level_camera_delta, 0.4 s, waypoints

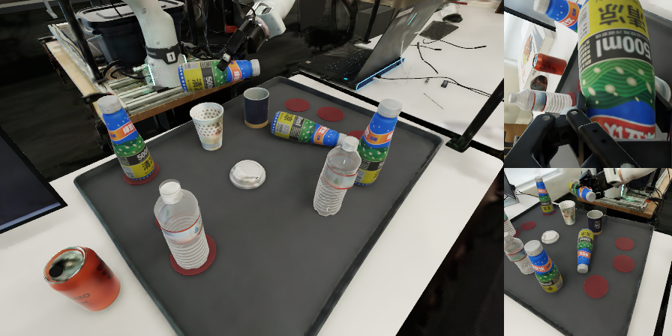R -86 291 655, -56 44 -70, -7 82 57, 64. Camera 477, -1 71 71, 100 1 0

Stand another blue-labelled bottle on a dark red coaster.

R504505511498498507460
